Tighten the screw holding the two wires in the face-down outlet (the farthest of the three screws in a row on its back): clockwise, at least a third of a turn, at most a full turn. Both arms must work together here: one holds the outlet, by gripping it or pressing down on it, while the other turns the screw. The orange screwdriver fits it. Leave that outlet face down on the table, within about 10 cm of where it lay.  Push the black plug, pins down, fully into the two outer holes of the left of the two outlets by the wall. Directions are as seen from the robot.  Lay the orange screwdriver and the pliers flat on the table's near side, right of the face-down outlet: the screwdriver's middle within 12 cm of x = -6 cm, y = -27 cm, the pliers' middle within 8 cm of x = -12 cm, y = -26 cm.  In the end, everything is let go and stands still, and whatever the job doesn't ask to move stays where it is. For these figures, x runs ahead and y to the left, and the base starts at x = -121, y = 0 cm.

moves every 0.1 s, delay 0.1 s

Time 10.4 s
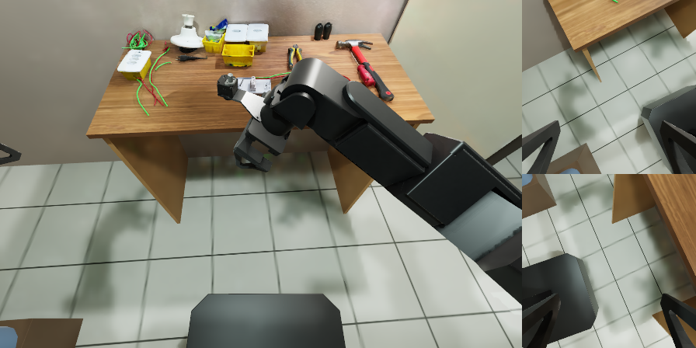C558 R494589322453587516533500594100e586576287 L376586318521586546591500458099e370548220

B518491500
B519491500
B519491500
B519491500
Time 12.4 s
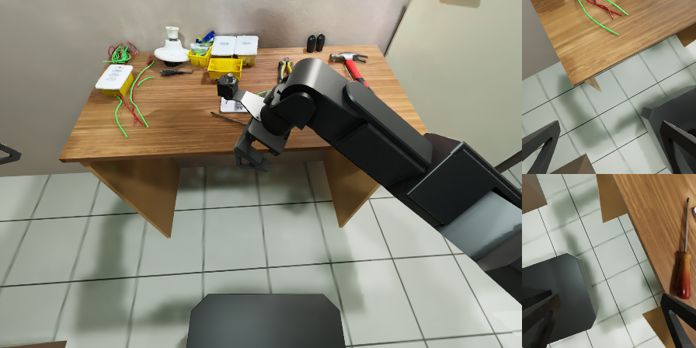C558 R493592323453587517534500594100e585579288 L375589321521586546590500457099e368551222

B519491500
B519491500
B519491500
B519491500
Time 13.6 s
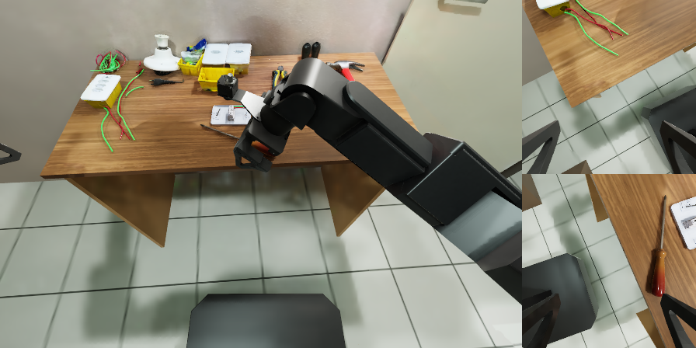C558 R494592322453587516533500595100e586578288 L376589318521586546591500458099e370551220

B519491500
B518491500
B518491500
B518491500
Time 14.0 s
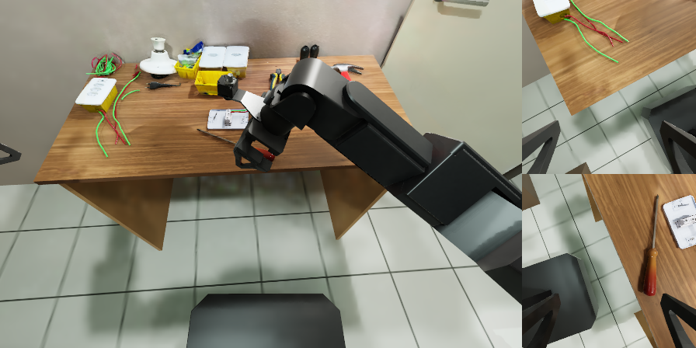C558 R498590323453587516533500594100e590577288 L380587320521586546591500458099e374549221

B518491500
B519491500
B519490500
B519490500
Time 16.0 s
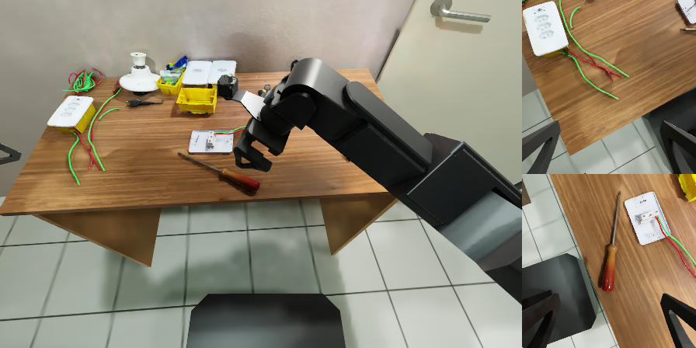C559 R493591323453587517534500594100e585578287 L375588320521586546591500458099e368550221

B519491500
B519491500
B519491500
B519491500
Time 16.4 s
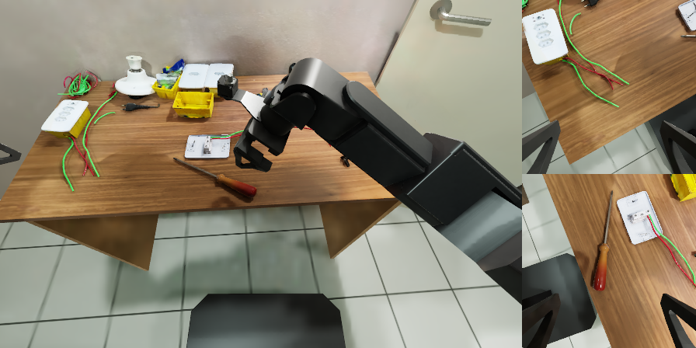C558 R495590323453587517534500594100e587577287 L377588321521586546590500457099e370549222

B518491500
B518491500
B518491500
B518491500
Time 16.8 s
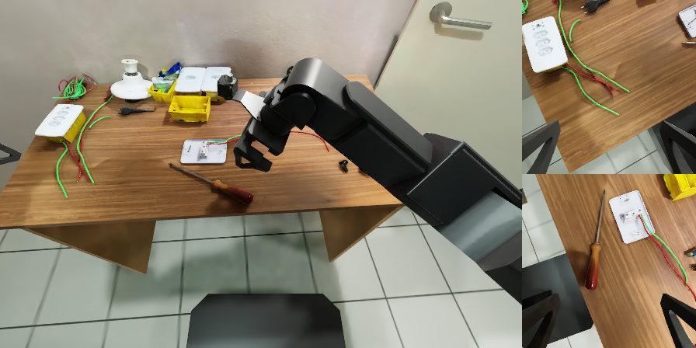C559 R496592322453587516533500594100e588579287 L378589319521586546591500458099e372551220

B519491500
B519491500
B519491500
B519491500
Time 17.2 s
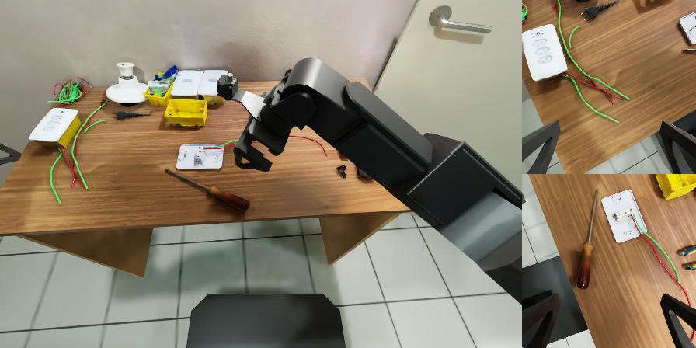C558 R495594324453587516532500595100e587581290 L377591319521586546591500459099e371553221

B518491500
B518491500
B518491500
B518491500
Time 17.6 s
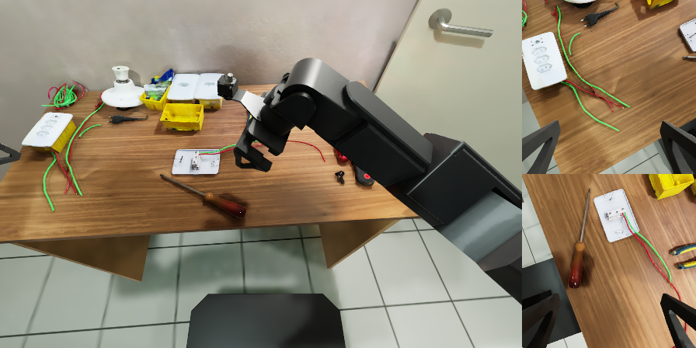C558 R495592323453587517533500594100e587578288 L377589320521586546591500458099e370551221

B519490500
B519490500
B519490500
B519491500
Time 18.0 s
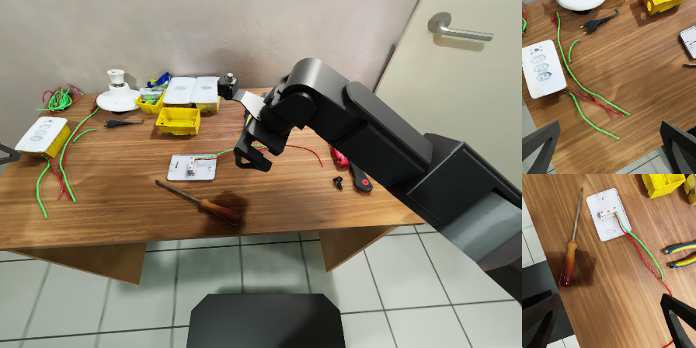C558 R493587324453587517533500594100e585573288 L375584321521586546591500458099e369546222

B519491500
B518491500
B518491500
B518491500
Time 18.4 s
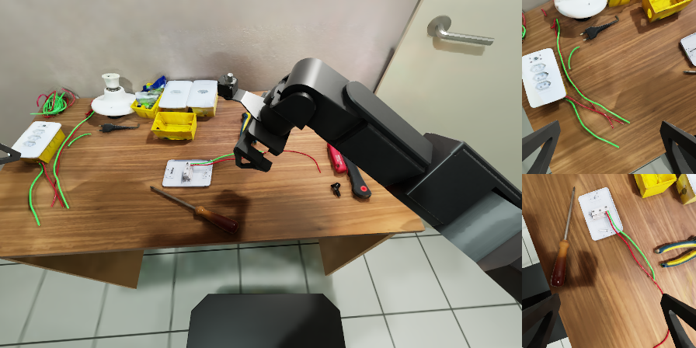C558 R492589324453587516532500595100e585576290 L374586319520586546591500459099e369548220

B519491500
B519491500
B514493500
B510495500
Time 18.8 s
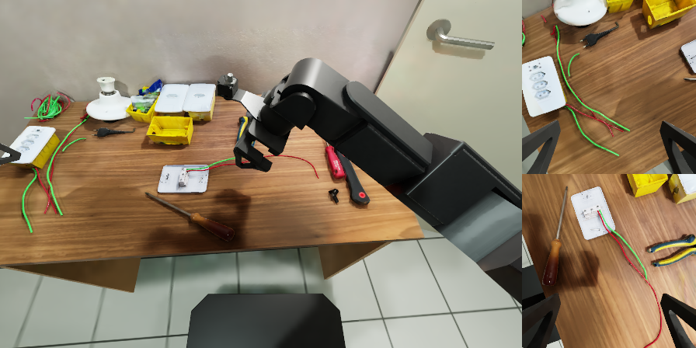C558 R491591322453587517534500594099e583578287 L373589320521586546590500457099e366550221

B505497500
hold
hold
hold
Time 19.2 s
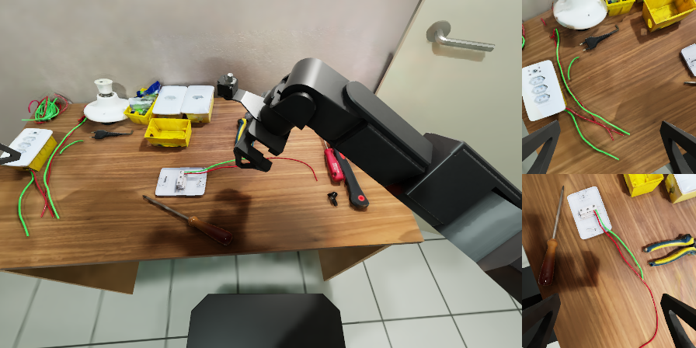C559 R495594325453587517534500594099e587581290 L377591323521586546590500457099e370553224

B506501500
B510502500
B515504500
B518505500
B519506500
B519507500
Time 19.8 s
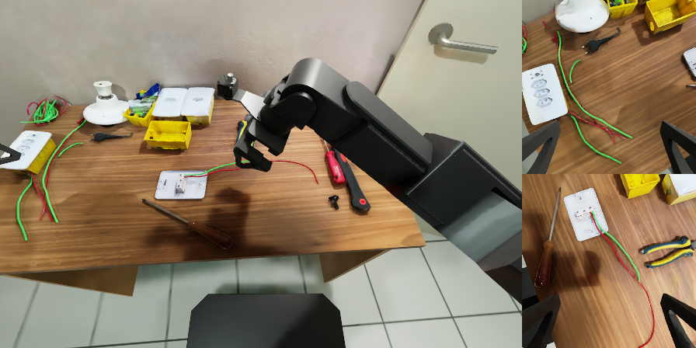C558 R490595325453587517534500594099e582582289 L372592322521586546590500457099e365554223

B518507500
B518507500
B518507500
B518506500
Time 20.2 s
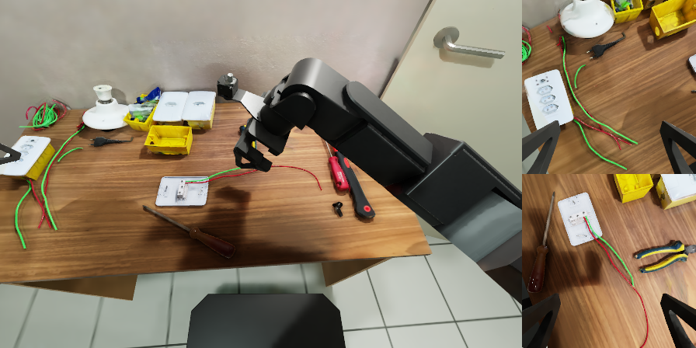C558 R498595325453587516533500595099e590582291 L379593321521586546591500458099e374554222

B514505500
B509503500
B505502500
hold
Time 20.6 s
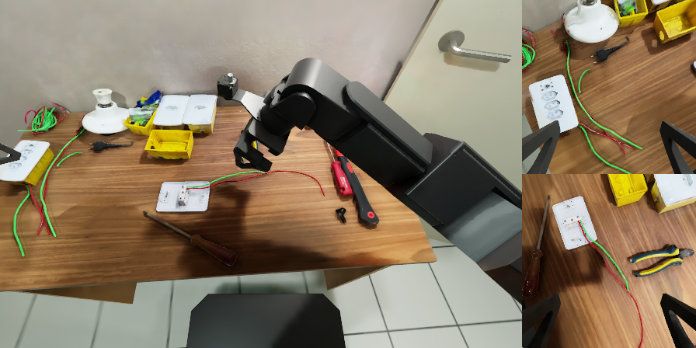C558 R494588322453587516532500595099e586575287 L376585317521586546591500459099e370547219

hold
hold
R499507512499514498500 L508507510498511506490
R499514523499527496500 L517515520495522512490
R492518520496528498492e477504506 L517514530495524514484
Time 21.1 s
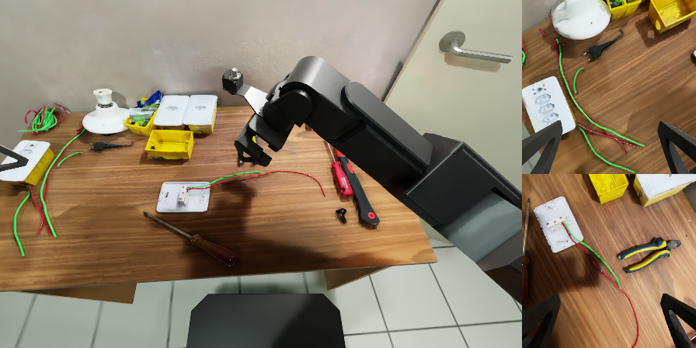C558 R496588327459588525547497588099e585575287 L379589318521589540585504447091e370547222

R489523517494528498492e475501509 L515514531497523513489
R496526522495528495492 L520522529497523512483
R493518526495529497500 L522524528497523512490e514510545
R492519524494529497493e465493514 L522518529500523512484e515509542
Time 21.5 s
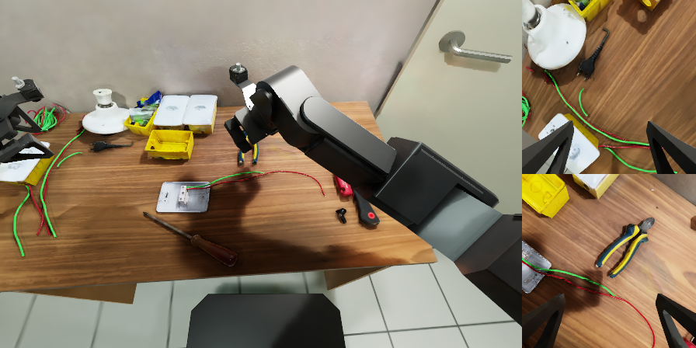C558 R496596337475590535581499558088e575576290 L386596329512595529557517420069e373550241

R492521524494529497500e465488517 L519515529502522513490
R496519528495529496494 L524517529503522510484
R495520527494530498500 L527518529504522510490
R495525521494525499495e464488510 L525517526505517506489e508494523
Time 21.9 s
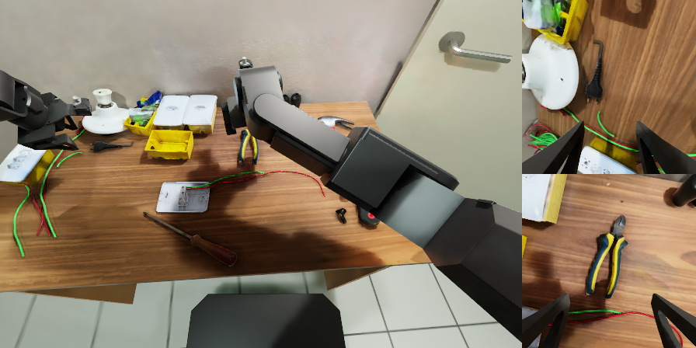C558 R494603347493593536598500518080e562573295 L391604339500596528522527406048e380554255

R498526521495521499500e471486510 L521515522505514505495e500482518
R504527518498512496500 L504519511502510508500
R499533508497506498500 L501522506501504503500
R497524499497502500500 L496516503
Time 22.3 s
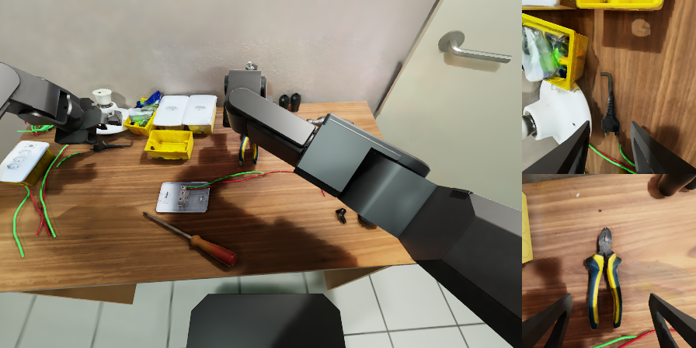C558 R494611356502594534600500494076e551570297 L399612347500594534504534406039e382553262

R499517492496501500500 L499507500
R498510493e500501499
R498507495 L501500502
R501505497 L501500502
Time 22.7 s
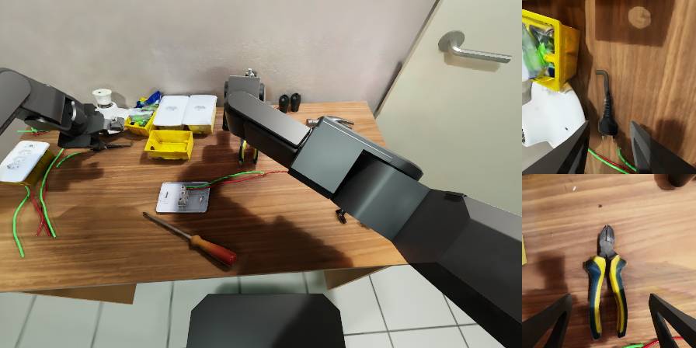C558 R493615356502595531600501493076e549571296 L398615347499594533503533406039e382553263

R502504498 L501500502
R501503498 L501500502
R500502499 L501499502
R500502499 L500499502
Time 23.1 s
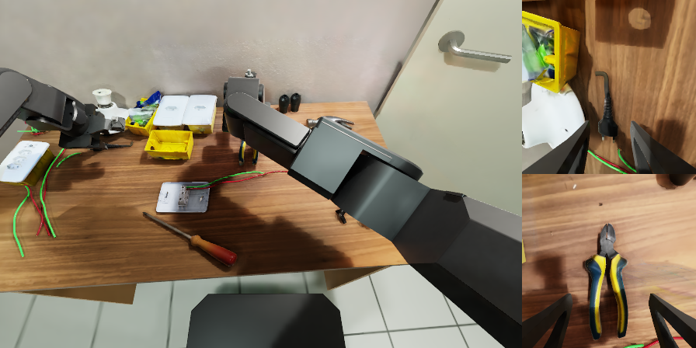C558 R493615356502595532600500493076e549571296 L398615347499594533503533406039e383553263

R500502499 L499499501
hold
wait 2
R498510500499500500494 L500506503496499503490
R496516500500499500494 L500511506494498505490
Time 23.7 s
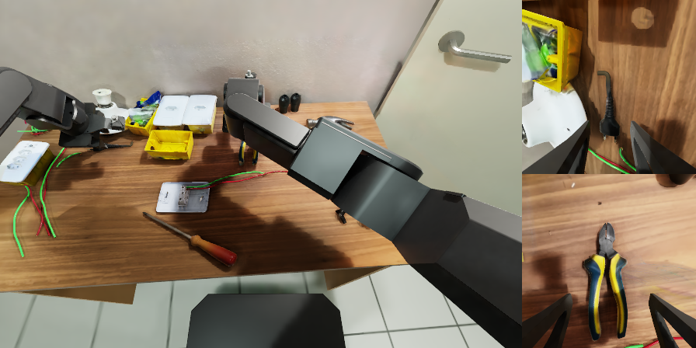C558 R493616356503595532600499493074e549571296 L397615347497595532503533406037e383553264

R495516496 L503510508495498503495
R492515493497499502500 L502509505496498502495
R493512498e496499501 L496509503496498503495
R494511499e496497502 L498509503497499503500e505494512
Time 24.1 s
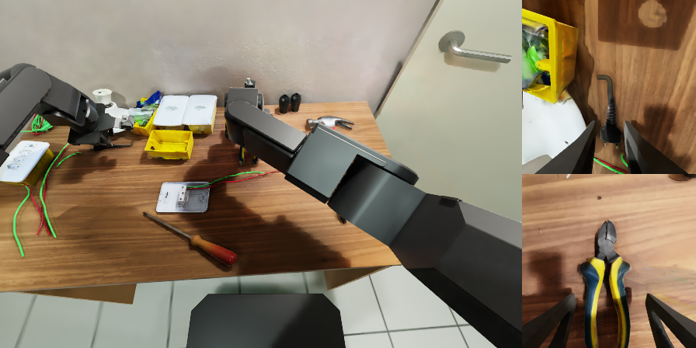C558 R493622356502595531600499494069e548572295 L398619350492596527504527404025e387553269

R497505501 L500506503498499502500e503493509
R496502502 L498505500
R494503501 L497506501499499501500
R493505500 L500507500
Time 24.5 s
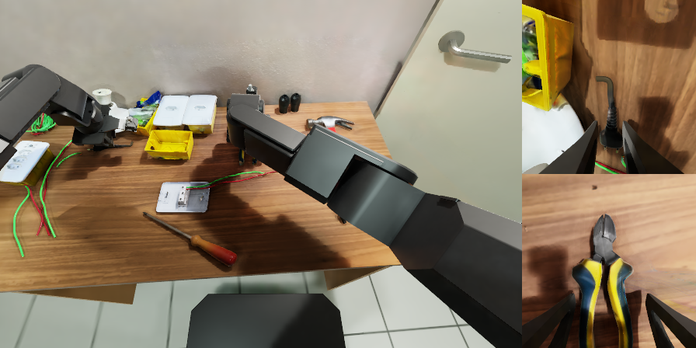C558 R494626356503595531600499493069e548572295 L398621351489596524504525403024e388552272

R493505500 L501506501
R494503499 L501503502
R494500498
R494499498
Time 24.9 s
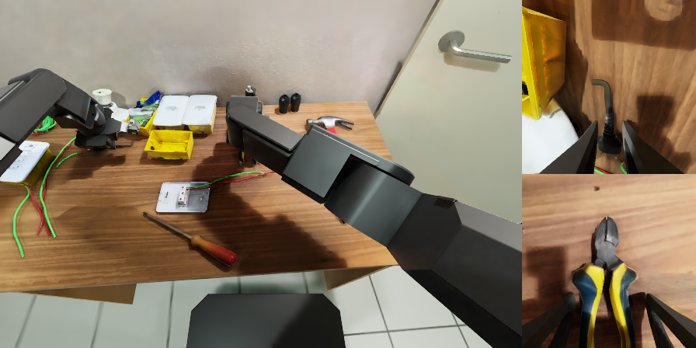C558 R493627357504595532600498494069e547572295 L397624351489597523505524403024e389552273

R494499498
R494499498
R494499498
R495500498
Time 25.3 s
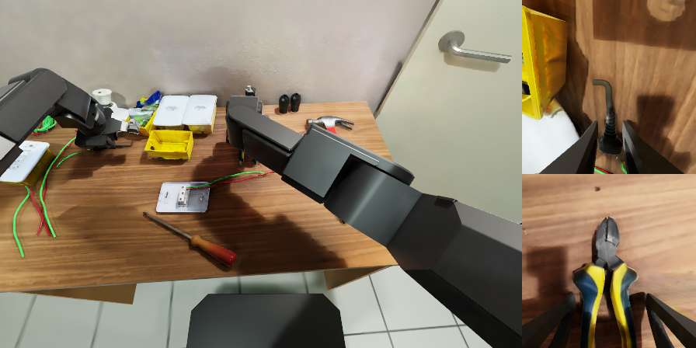C558 R493627357503595532600499494069e546572295 L397624351489597523504524403024e389552273

R497501498
R499501498
R500501498
hold
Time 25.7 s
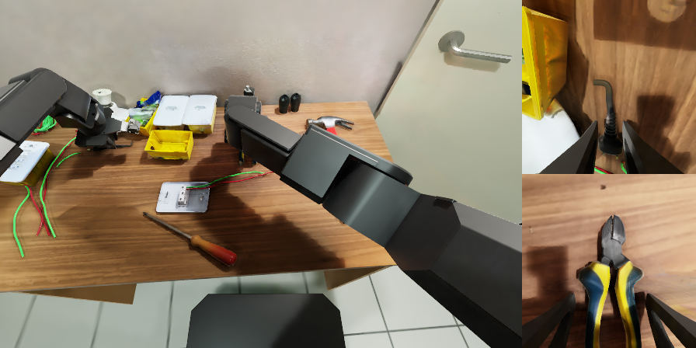C558 R492627357503595531600499494069e546572295 L397624351489597523504524403024e389552273

hold
L500503500
L500505500
L500507499
L500508499
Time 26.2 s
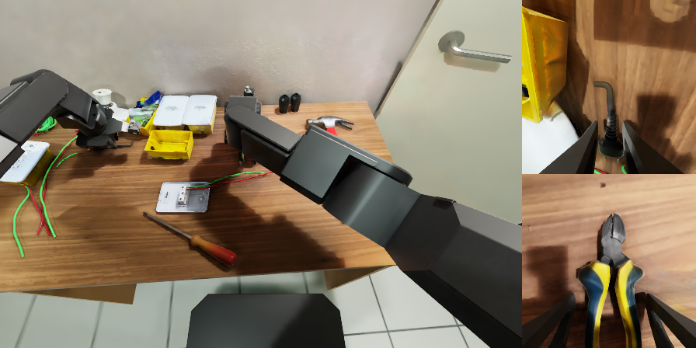C558 R492627356503595531600499494069e546573295 L398624351489596524504524403024e390552274

L500508498
L500508498
L499509497
L499510497
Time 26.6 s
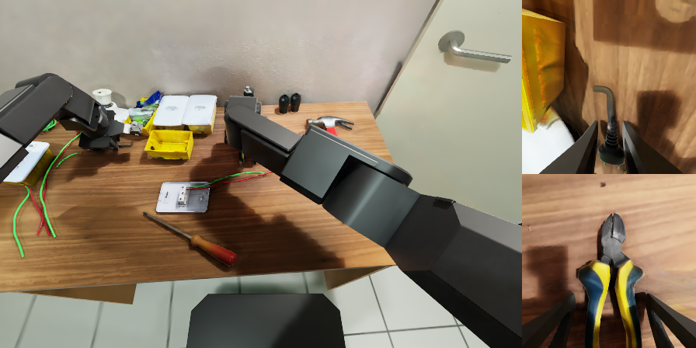C558 R492627356503595531600499494069e546573295 L398626352489596524504525403024e390553274

Re502494505 L500510497
R500500500 L500500500500500500500
R500500500500500500500 L500500500
R499502498
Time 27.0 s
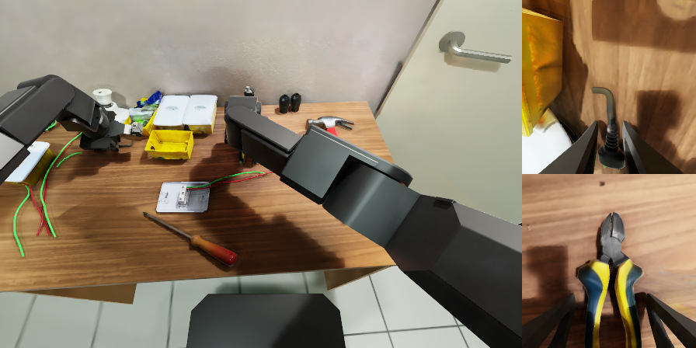C558 R492627356502595530600500493069e546573295 L397627352489596524504525403024e390553275

R499501499
L500502497500500500492
L500503495500500500492
L501503493500500499489
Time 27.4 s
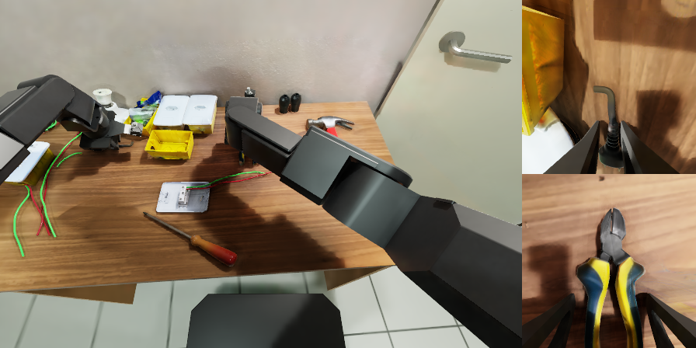C558 R492628356502596529600500493069e546573294 L397627352488596525504525403018e390553275

L501502493500500499494
R499499500500500500460e501495504 L501503493499501499488
R499499500500500500460e501495504 L499503493499500500490
R500500500500500500500 L500500500500500500500 B500500500
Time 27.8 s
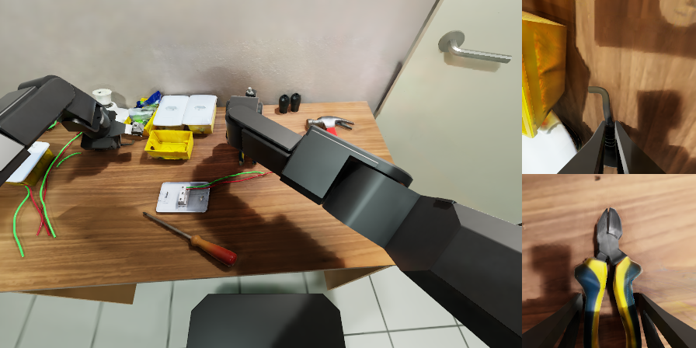C558 R492628355501596529600502491051e546573295 L398627353489596525504526404009e390553274

R500500500500500500510 L500500500500500500500
R501500501500500500510 L498500499
R502500501500500500509 L500501498500500500514
R502500501 L500501498
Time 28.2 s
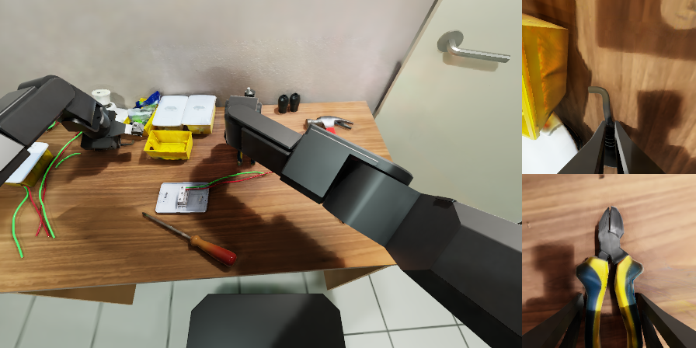C558 R491628355500596529600503491053e546572295 L398627352489596525505526404009e390553274

R503500501 L500501498
R503501501 L500500499500500500489
R503501501 L499500499500500500488
L499500499500500500494
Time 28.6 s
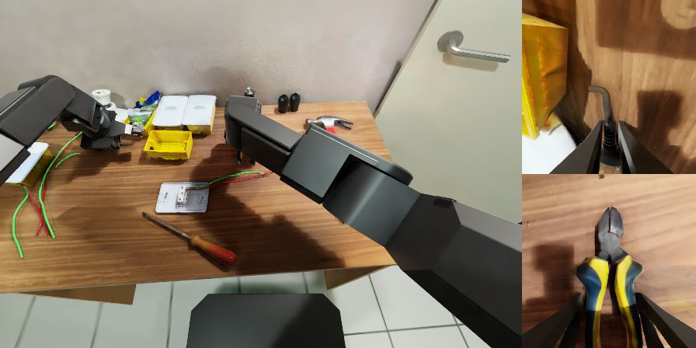C558 R491628355500596529600503491055e546572295 L398627352488596525505526404013e390553274

hold
hold
R501499500500500500496
R501497500
R501498501500500500460
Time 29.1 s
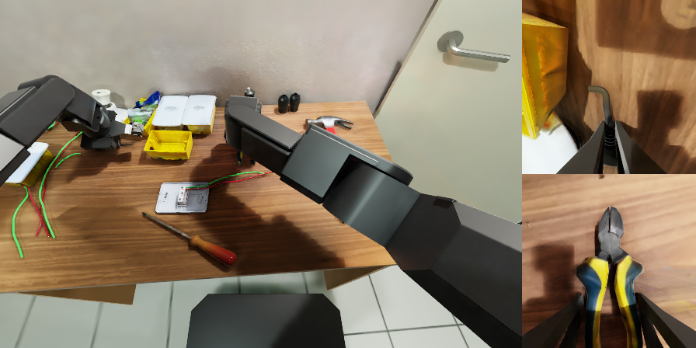C558 R491628355500596528600503491052e546572295 L398627352488596525505526404010e390553274

R501498501500500500460
R502498501501500499460
R502498502501500499460
R501498502501500500460
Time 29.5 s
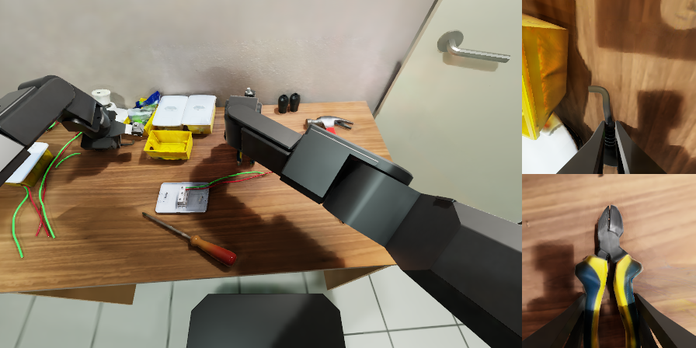C558 R491628355500596528600503491046e546572295 L398627352489596525504526404010e390553274

R501498502
R502499501
R501498501
R501499501
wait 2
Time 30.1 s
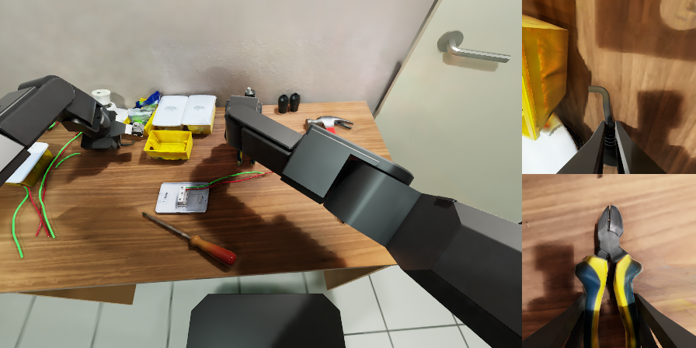C558 R491627355500596528600503491046e547572295 L398627352489596525504526404010e390553274

R502485494500498500490 L500499499500500500490
R503471488500496500490 L499498500500500500490
R505467480503487500490 L498493499500499500492
R505467474503479501490 L497489497500499500492
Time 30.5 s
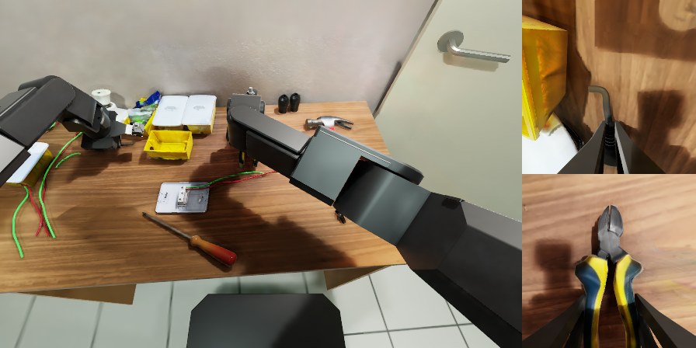C558 R493624351500597525600502492046e550572295 L398627352489596526504526404009e390553274

R507475467504472501490e549488506 L497488493501496500492
R508482464504468501490e550487504 L496489488500493500492
R509487463503466500490 L498494484500489499492
R507491464502467502490 L497495485501485499492
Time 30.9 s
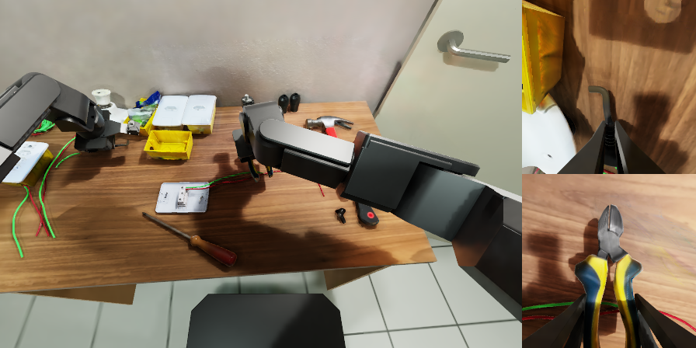C558 R497617335490597524594502534046e570569296 L397623348486596523513525404009e388556269

R507494464502468502490 L498498487502482499492
R509498460500468501490e535483499 L500500489501481499492e501516484
R509499460500468500490e532479501 L505502492501484498492e502513489
R512495465502467499490 L505502493501487500492
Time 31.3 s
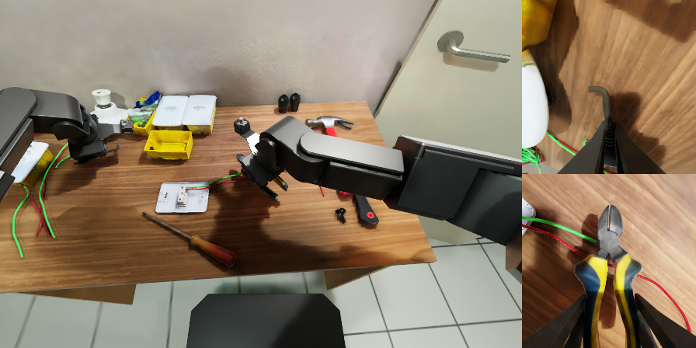C558 R500617319478596515568504574046e586566294 L394623341480596519538526411009e388563261

R510492469502468501490 L505504495501490499492
R511494468502469501490 L508506498501495498492
R511498466501471500490 L508507501500498498506
R511499466501472500490 L507507503
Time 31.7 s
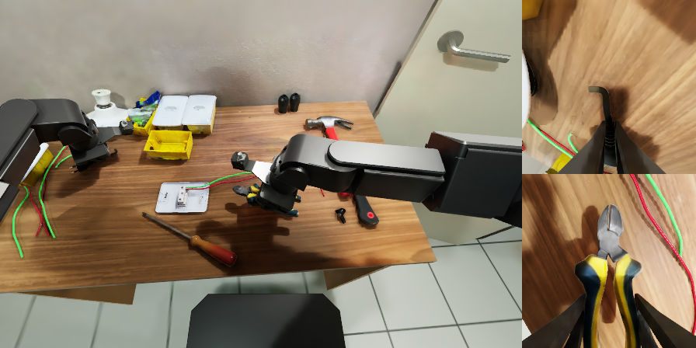C558 R504617304472596505526503596046e595559294 L393624339477596517549526417009e388566258

R509504470501479500490 L506508503500501499519
R509509473501486500490 L504507502500500500519
R508515475500493500490 L502503500499499500527
R507520476 L503501499499500499516
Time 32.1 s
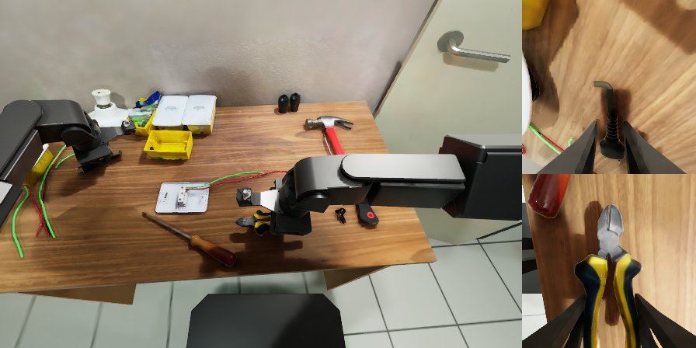C558 R508619292471596498499501600046e599557293 L394625340478596518549527417029e389567258

R504520479 L503495500498500499508
R502517484 L502489499496500499500
R500510495 L498486500492499498500
R501508499 L495487501488499498500e499481521
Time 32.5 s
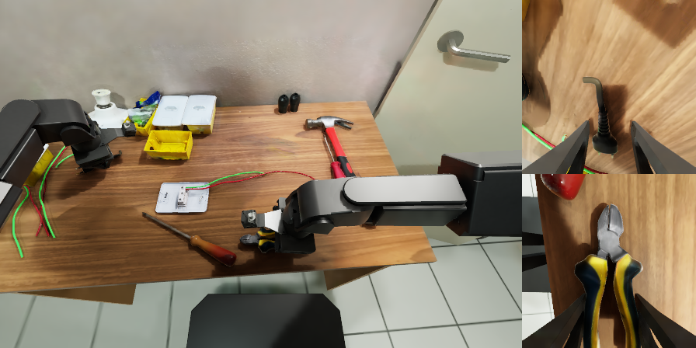C558 R510625286472596497497502600046e600560290 L395624337478597514549523416041e389567258

R501507501 L490488503485497498500e500473530
R501505500 L485491498481498500500
R501504500 L483497497488497501500
R501504500 L492501501497497500500
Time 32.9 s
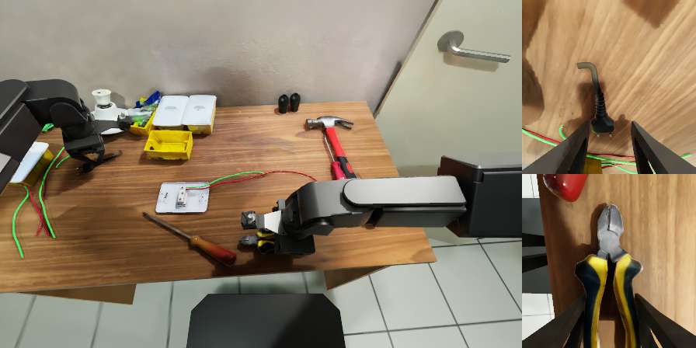C558 R509626285471596497497502600046e600561290 L392619336482598492550502413041e389559267

R501504500 L501502502
R501504500 L502501502
R500502500 L502500502
L503500502
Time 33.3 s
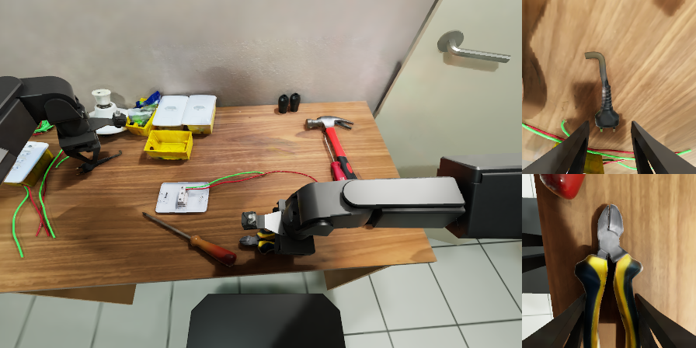C558 R510627285471596497498502600046e600561290 L391619336482598491551501414041e389558269

L503501502
L503501501
hold
hold
